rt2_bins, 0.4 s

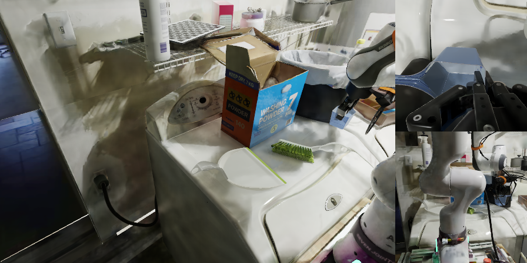R 301 -342 102, 21 -15 -97, -7 98 -16, 3. Camera 9 529 559, 66 -47 -58, -58 -81 0

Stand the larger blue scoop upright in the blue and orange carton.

0 128 138 143 128 128 128 255
